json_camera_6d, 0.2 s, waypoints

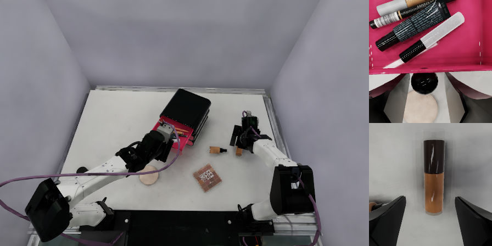R 285 106 980, 13 0 99, 96 23 -13, 66. L -97 115 869, 33 -19 93, 88 42 -22, 49. Camera 938, 3 -55 -84
{"right": {"position": [0.285, 0.106, 0.980], "rotation": [0.232, -0.972, -0.032, 0.964, 0.234, -0.127], "gripper": 0.066}, "left": {"position": [-0.097, 0.115, 0.869], "rotation": [0.345, -0.887, -0.307, 0.880, 0.419, -0.223], "gripper": 0.049}}

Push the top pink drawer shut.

{"right": {"position": [0.285, 0.105, 0.980], "rotation": [0.230, -0.973, -0.033, 0.965, 0.233, -0.119], "gripper": 0.066}, "left": {"position": [-0.075, 0.076, 0.883], "rotation": [0.266, -0.854, -0.447, 0.891, 0.395, -0.225], "gripper": 0.051}}
